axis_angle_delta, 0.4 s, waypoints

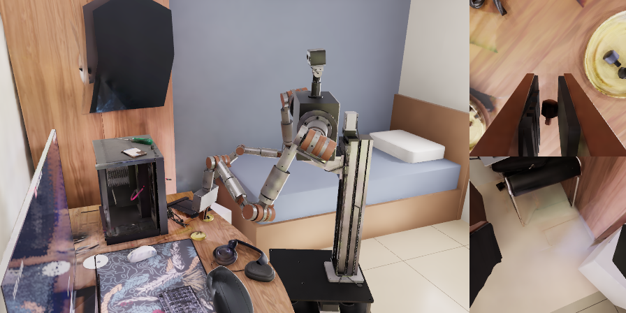R 660 -452 -55, 74 2 -67, 1 -100 -2, 72. L 604 249 51, 16 -8 -98, -46 -89 0, 10. Base. Camera 372 1986 988, 4 -94 -34, -100 -5 0

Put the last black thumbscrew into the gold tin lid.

right position: 0.0 0.0 0.0; rotation: 0.30 -0.54 -0.79 0.1
left position: 1.2 -6.5 -0.2; rotation: -0.03 0.01 1.00 17.2; gripper: 0.3
base: 0.0 0.0 -0.1
